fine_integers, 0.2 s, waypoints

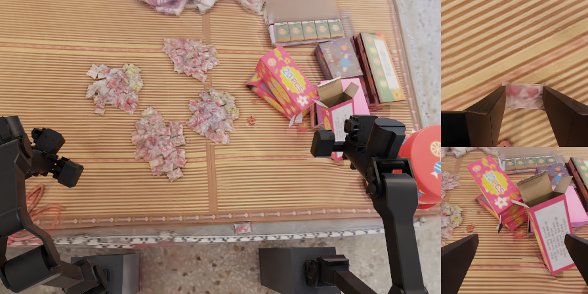R 350 -307 255, 73 1 -69, 1 -100 -1, 86. L 319 419 47, 21 -13 -97, -44 -90 2, 34. Camera 83 90 1012, 28 -12 -95, -3 -99 12
34970,-30678,25461,-28753,-100,-12363,8600,31935,41869,4668,29655,-6811,3547,3350

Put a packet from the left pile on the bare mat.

34967,-30678,25467,-28744,-104,-12381,8600,29793,42835,3136,29808,-6238,3434,2914
